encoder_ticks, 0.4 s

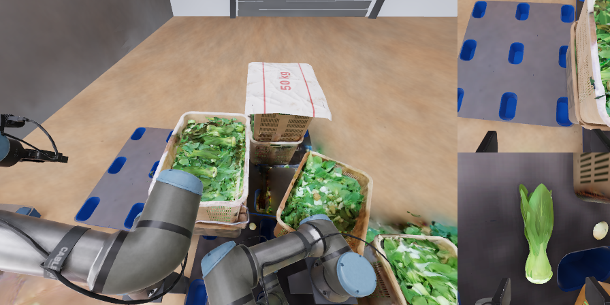R joints 20 -161 -135 10 76 32, 101 -71 218, 35 -13 -93, 92 -13 36, 74. L joints -7 -58 -96 -111 63 83, 284 598 1010, 48 1 -88, -2 -100 -2, 88. Camera -63 6 1452, 64 3 -77, 1 -100 -3
2281,220,511,2166,2907,2407,74,1970,1392,955,783,2764,2995,88

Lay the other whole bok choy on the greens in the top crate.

2271,166,532,2201,2905,2397,74,1970,1392,955,783,2764,2995,88
